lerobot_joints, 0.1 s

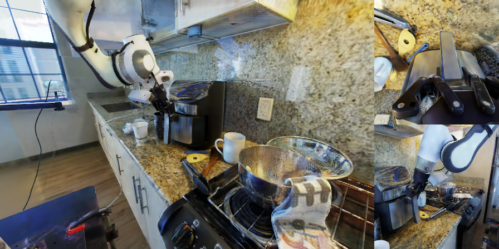R joints 17 4 7 -134 -20 160 32, 550 251 190, 40 7 -91, -16 99 1, 42. Camera 207 -332 386, 58 74 -33, 79 -62 0
{"j1.pos": 17.5, "j2.pos": 4.3, "j3.pos": 7.0, "j4.pos": -134.4, "j5.pos": -19.5, "j6.pos": 160.1, "j7.pos": 31.7, "grip.pos": 49}

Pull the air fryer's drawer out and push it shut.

{"j1.pos": 17.2, "j2.pos": 7.7, "j3.pos": 6.6, "j4.pos": -129.8, "j5.pos": -20.0, "j6.pos": 159.7, "j7.pos": 31.1, "grip.pos": 2}
